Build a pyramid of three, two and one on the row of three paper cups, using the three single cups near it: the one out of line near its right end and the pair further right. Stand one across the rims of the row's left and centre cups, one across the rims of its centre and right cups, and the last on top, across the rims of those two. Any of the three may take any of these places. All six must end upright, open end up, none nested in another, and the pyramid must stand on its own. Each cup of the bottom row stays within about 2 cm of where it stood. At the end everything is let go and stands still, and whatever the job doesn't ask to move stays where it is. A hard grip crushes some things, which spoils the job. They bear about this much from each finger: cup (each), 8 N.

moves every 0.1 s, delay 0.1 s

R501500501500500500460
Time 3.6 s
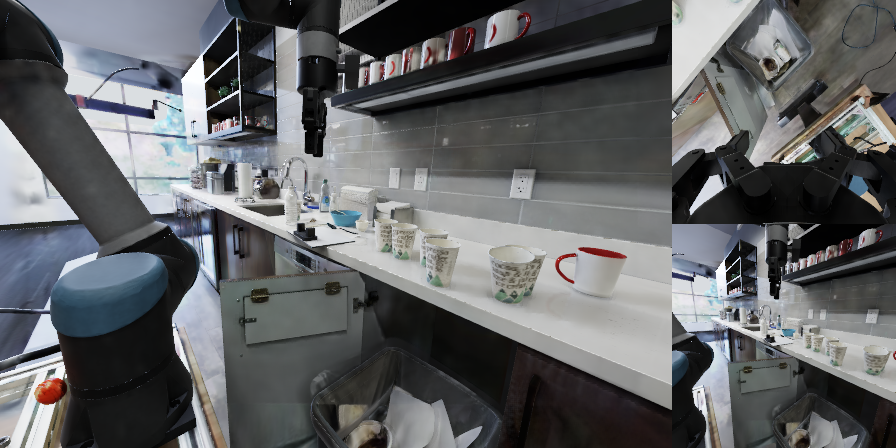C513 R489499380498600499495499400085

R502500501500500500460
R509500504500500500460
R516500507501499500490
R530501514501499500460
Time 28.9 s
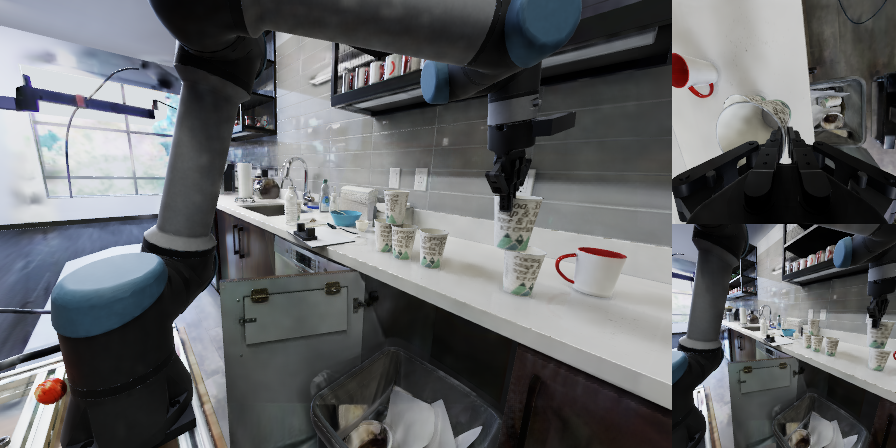C513 R588520382520597513418524448007

hold
hold
hold
hold
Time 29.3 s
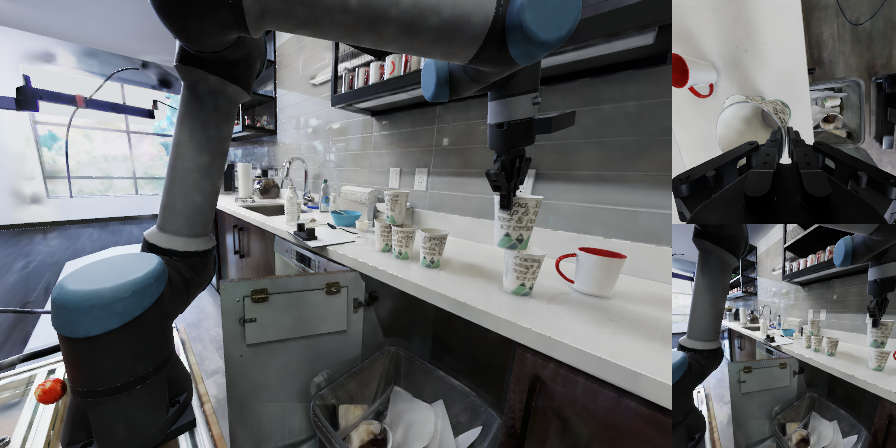C513 R589520382520597513418524448007

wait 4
R499500501
R499500503
R496501510
R493501516
R486502530
R481502541
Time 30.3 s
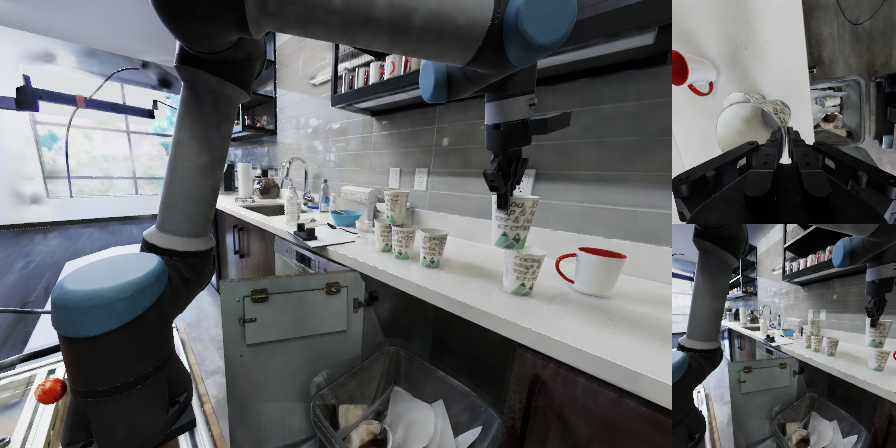C513 R588520385520597512418523448007

R474502558
R468501570
R462500583
R458500592
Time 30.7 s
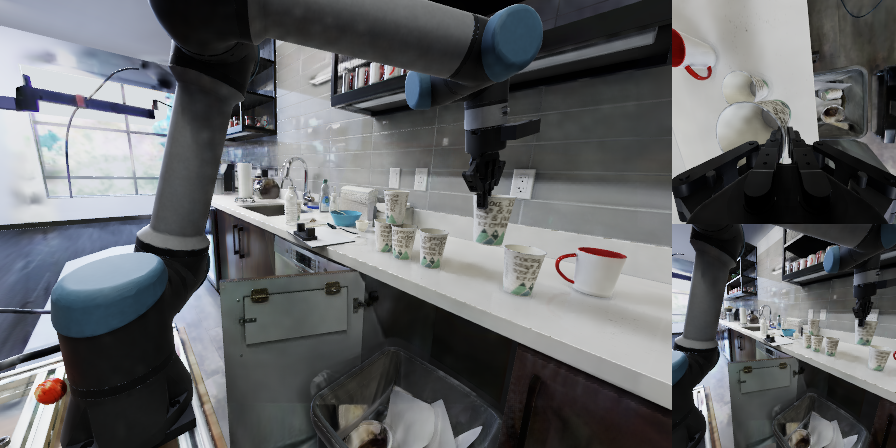C513 R582521396520597512418523448007

R455499597
R454499600
R456499597
R458499593
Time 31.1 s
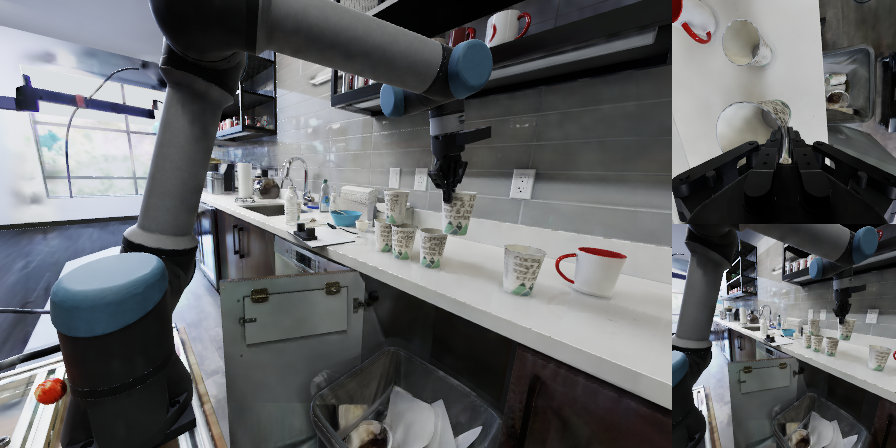C513 R571521422520597512418523448007

R464500582
R468500572
R475502556
R481503542
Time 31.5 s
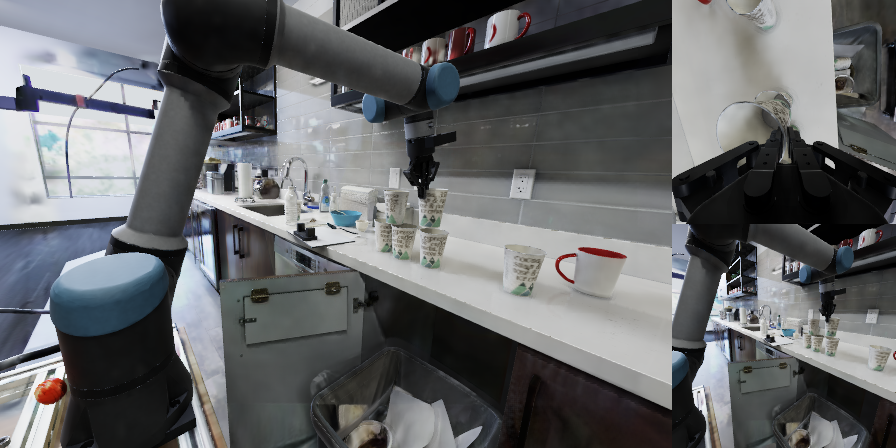C513 R563521440520597512418524448007

R487506528
R492508517
R496509509
R498510505
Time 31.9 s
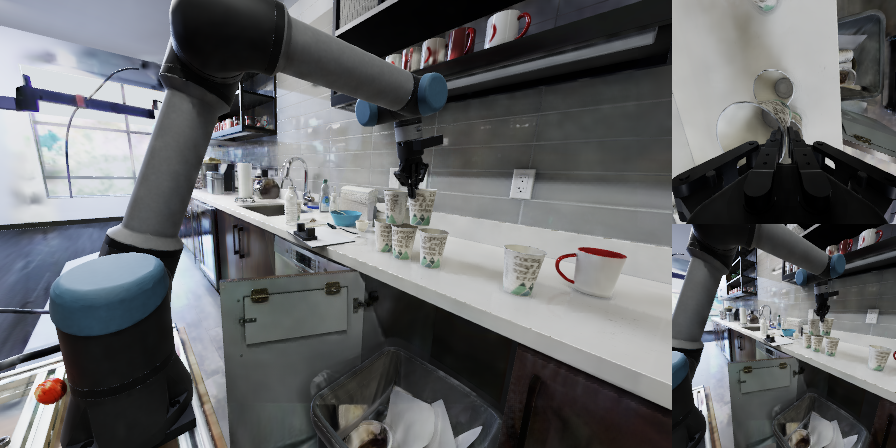C513 R559522448520597512418523448007

R499511502
R500511501
R500509500
R500508500
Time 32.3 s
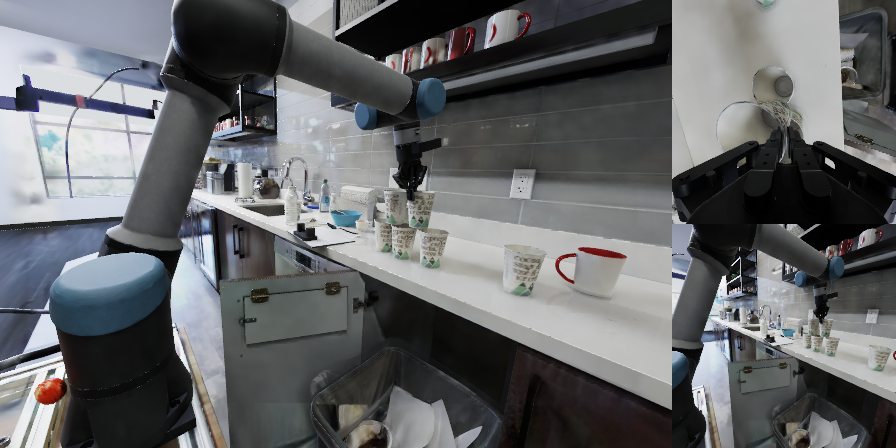C513 R559524448520597512418524448007

R500506500
R500504500
R500503500
R500502500
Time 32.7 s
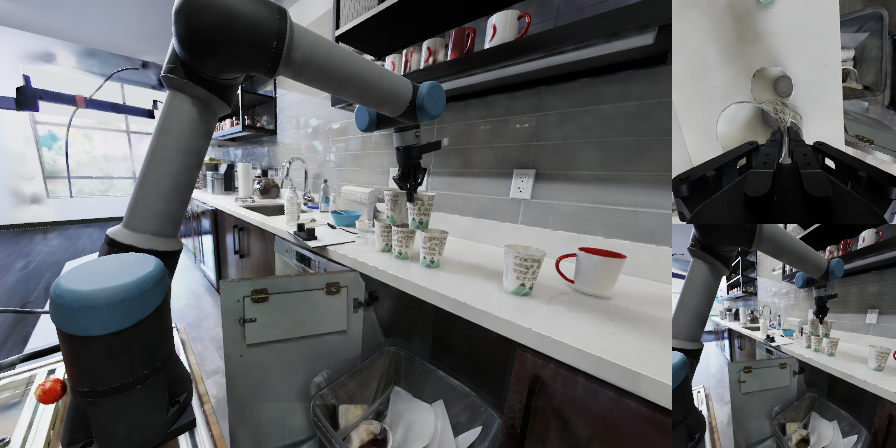C513 R559525449520597512418524448007

hold
hold
hold
hold
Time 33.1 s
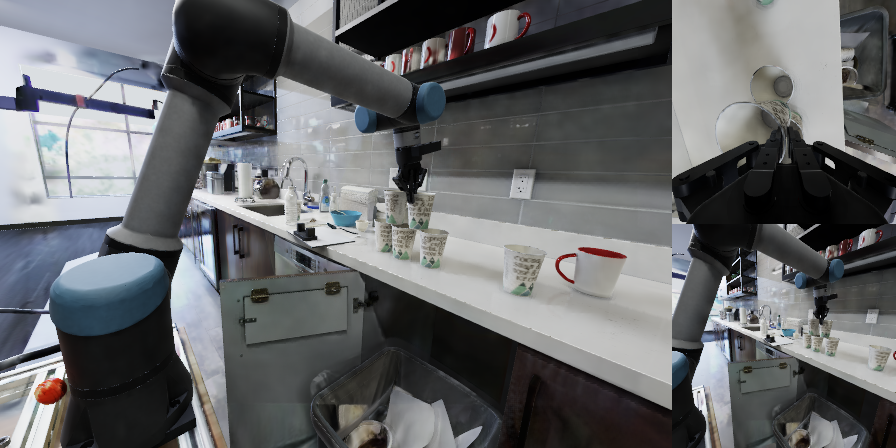C513 R559526449520597512418524448007

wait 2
R500499500500500501521
R500499500500500501521
R499497500500500501521
R499494499500500500521
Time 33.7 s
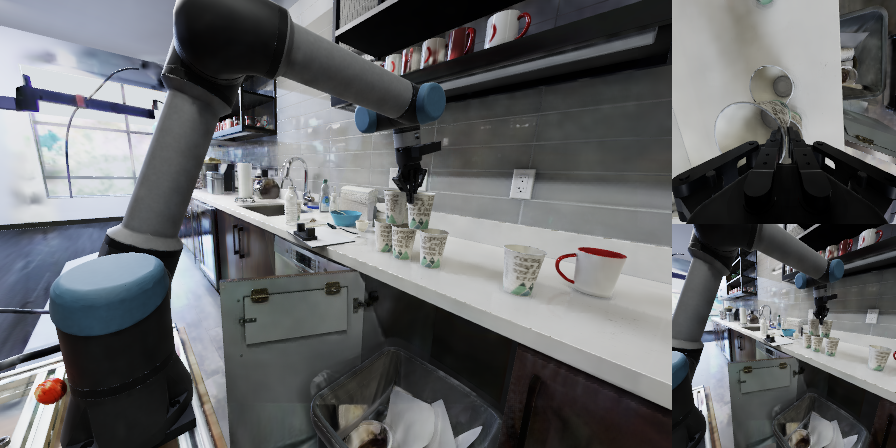C513 R559526449520597512418523448019

R498486498500500500508
R496477497
R496469495
R496464493
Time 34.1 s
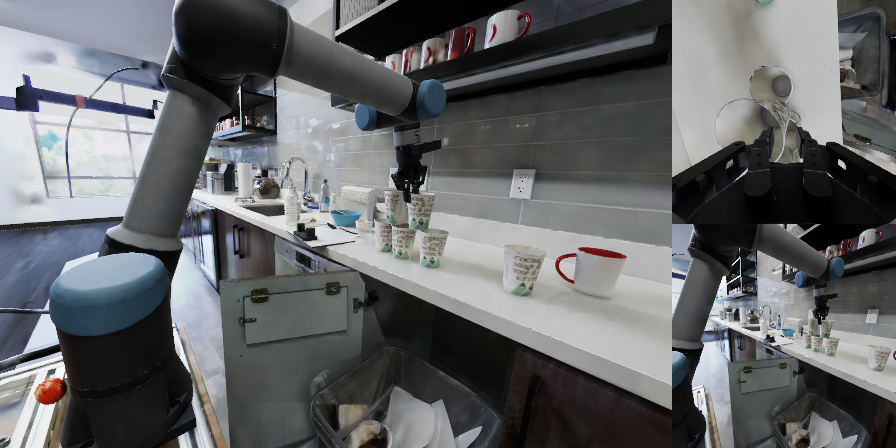C513 R558523448519597512418522447028

R502467488
R508473483500499500500
R521483472
R532492463500498500500
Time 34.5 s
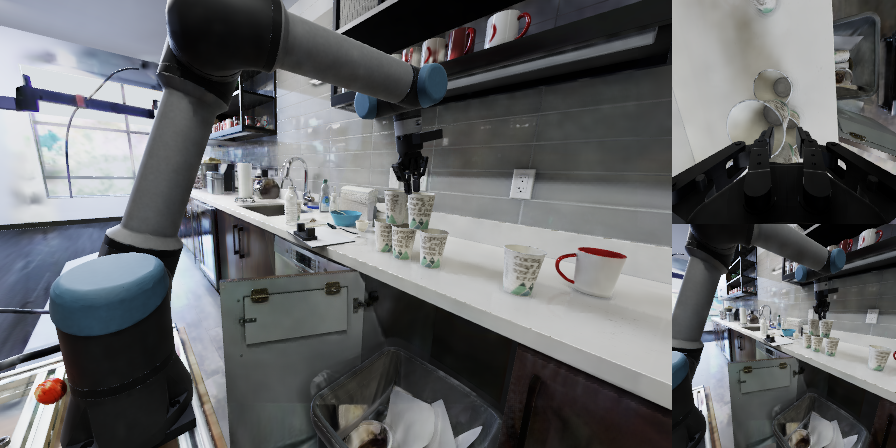C513 R558517446519598512418522447028

R546503451500497501500
R556512441500496501500
R566524431499495502500
R574533424499494502500
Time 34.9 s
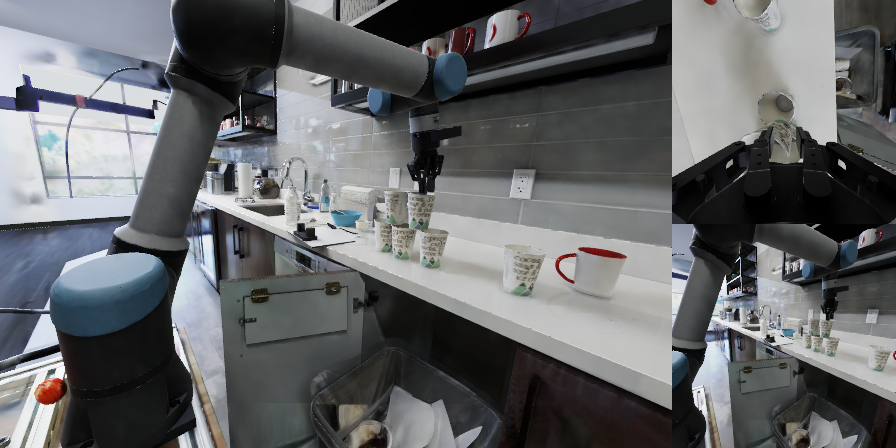C513 R568518436518598512419521445028

R578542420499494502500
R580547418499494502500
R577549421499495501500
R573550425499495501500
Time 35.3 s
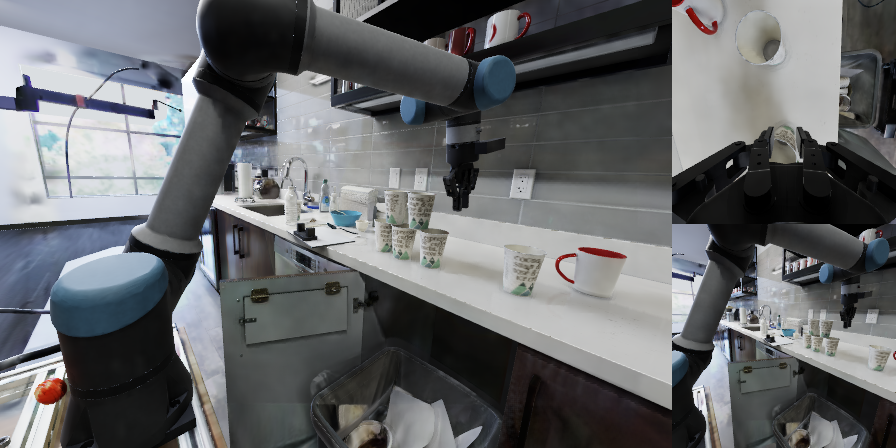C513 R588529415515598512422519440028

R564545435499496501500
R555541443499496501500
R543532456
R532525467
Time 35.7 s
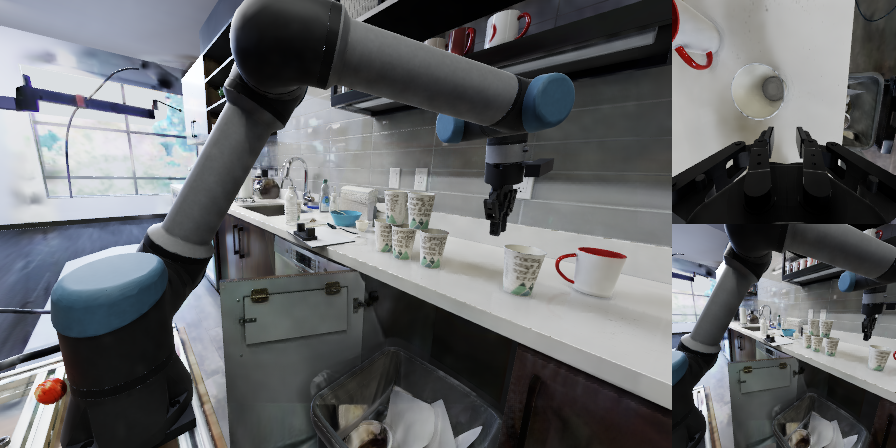C513 R603540401513599511424517437028

R522516478
R514509486
R508504492
R505501495
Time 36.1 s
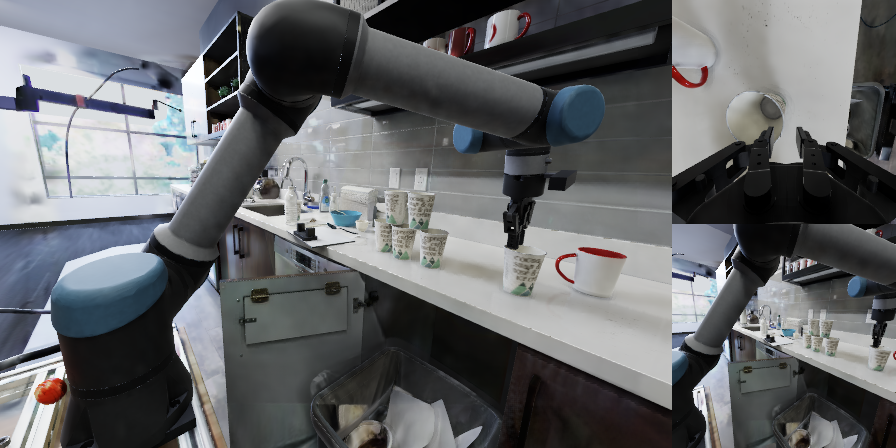C513 R607544396513599511424517437028

R503500497
R503499498
R502499498
hold
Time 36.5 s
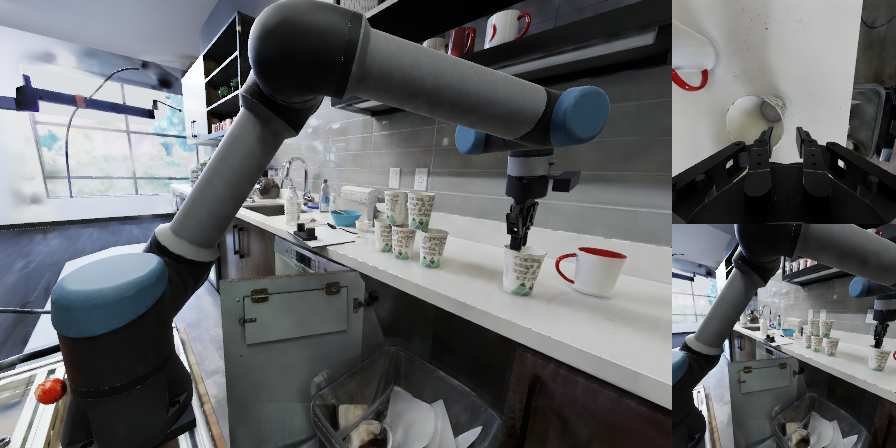C513 R608544395513599511424517437028

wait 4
R500501501
R500502502
R502507503
R503512504
R504518505
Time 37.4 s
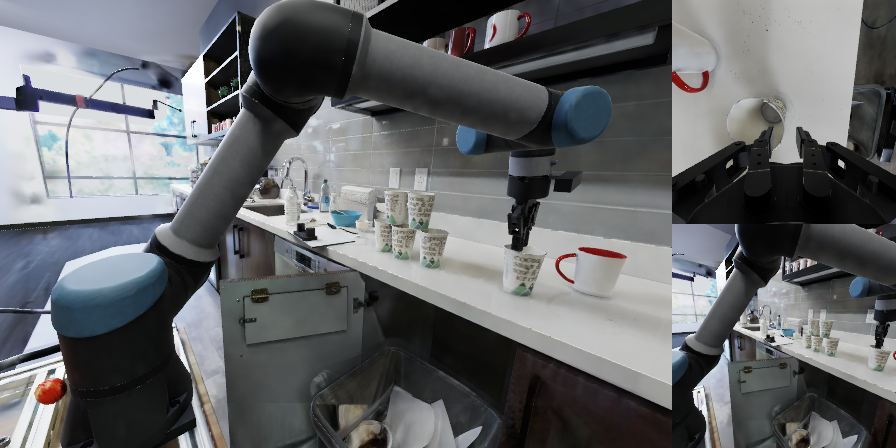C513 R609544395513599511424517437028

R504523505
R504525505
R503526505
R501522504
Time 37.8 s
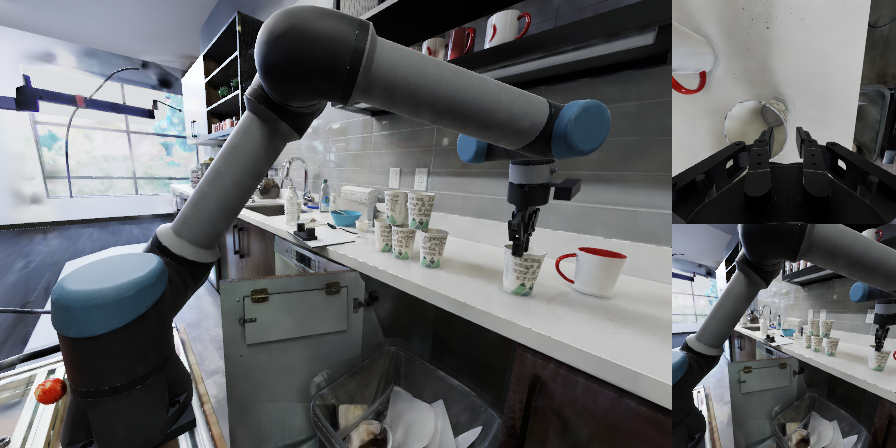C513 R610549396513598511424517437028

R500517503
R499512503
R499508502
R499505502
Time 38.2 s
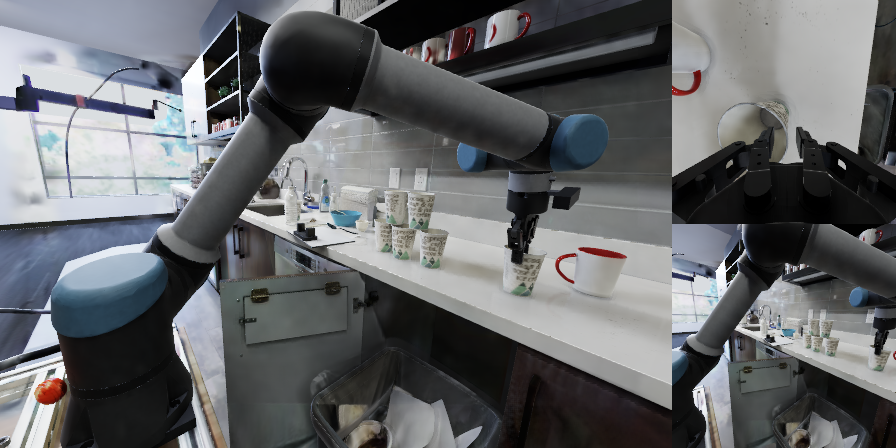C513 R611553396513598511424517437028

R499504502
R499502501
hold
hold
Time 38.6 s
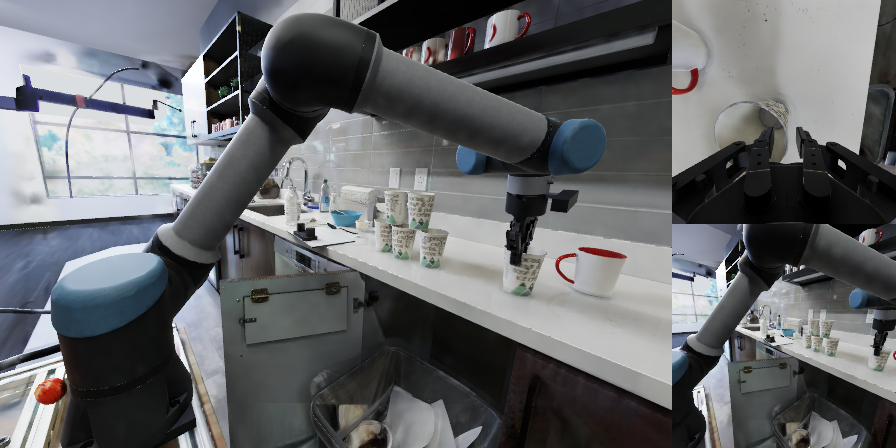C513 R610554397513599511424517437028

hold
hold
R500499500500500500479
R500498500500500500479
R500498500500500500479
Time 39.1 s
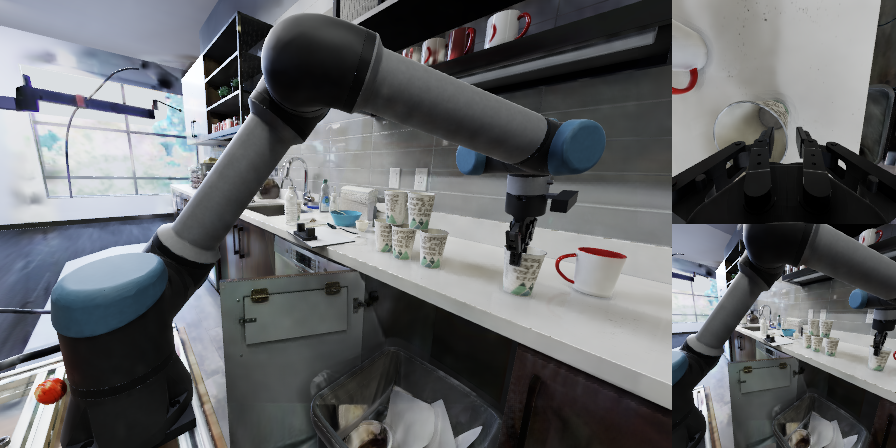C513 R610554397513599511424517437028

R500498500501500499490
R501498500502500497492
R501498500504500495500
R502497501506500493500
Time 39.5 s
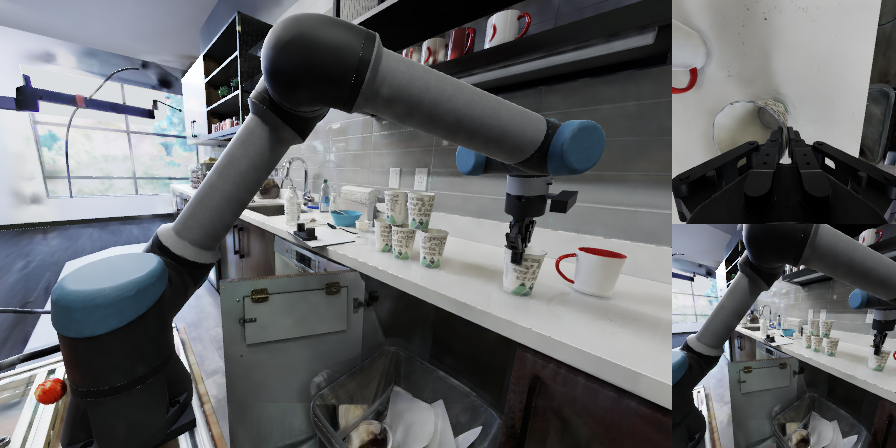C513 R610554397513598512425518437007

R502497501507500491500
R502495500507500491500
R502493500507500491500
R502488499506500493500
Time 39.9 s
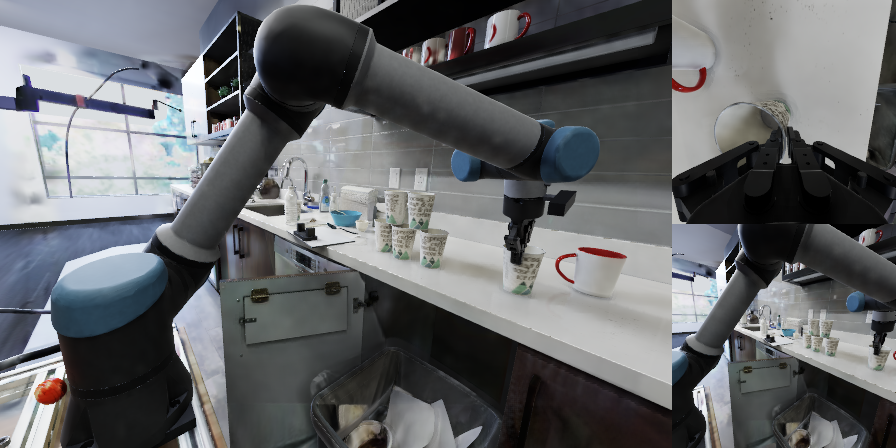C513 R610554397520596517426526438007

R502483499505500495500
R501471499503500497500
R501460498
R501447498499500500500
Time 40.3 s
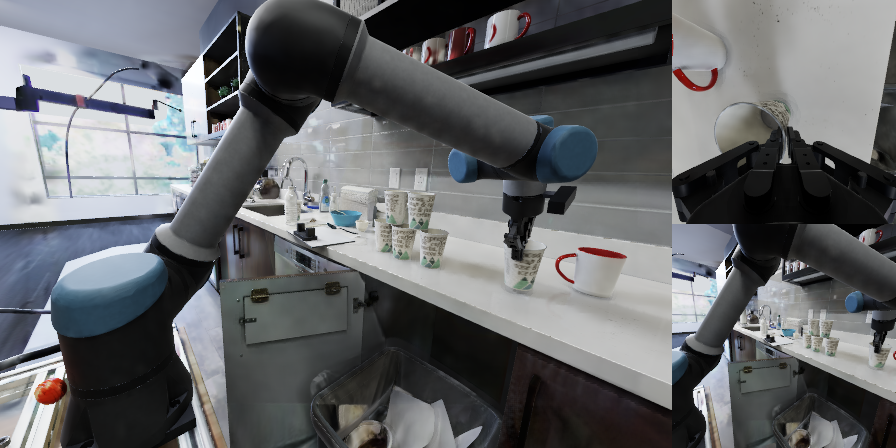C513 R611550398523595521427531439007

R501435498498500502500
R501429498497500503500
R500426498496500504500
R499433499496500504500
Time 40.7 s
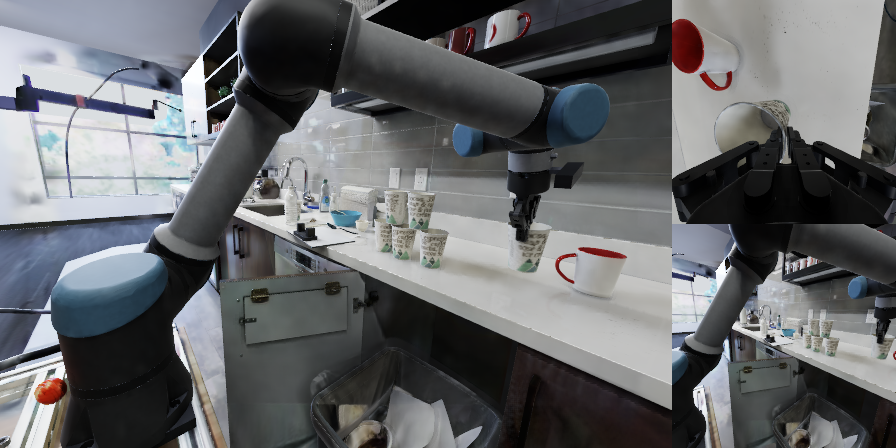C513 R611536397521596519427529438007

R499440499496500504500
R499455500497500503500
R499469500498500502500
R499482500
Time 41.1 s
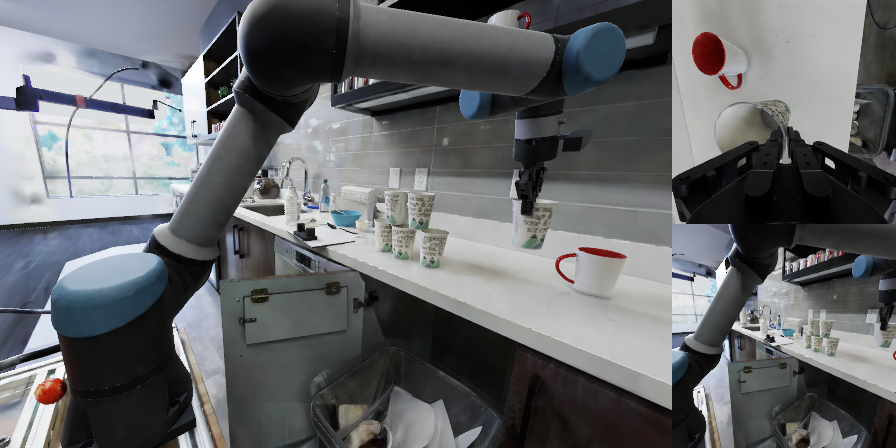C513 R611523397519597516426525438007

R500491500
R500496500
hold
hold
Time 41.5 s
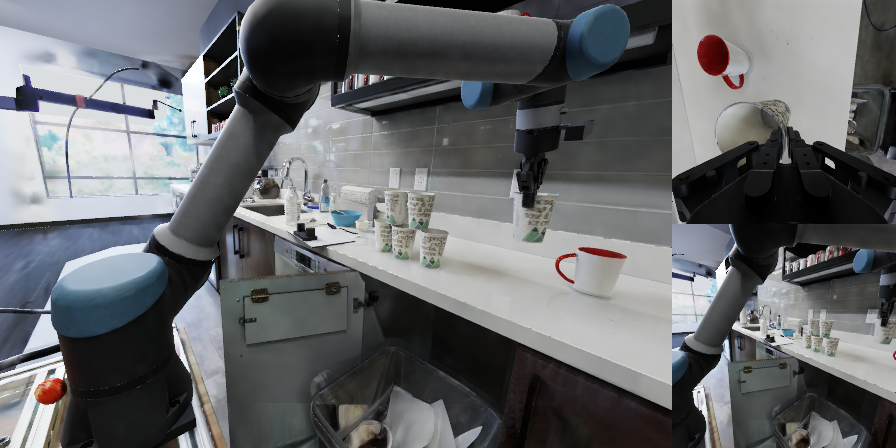C513 R611520397518597516426524438007

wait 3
R500497501
R499494502
R494480506
R490467510
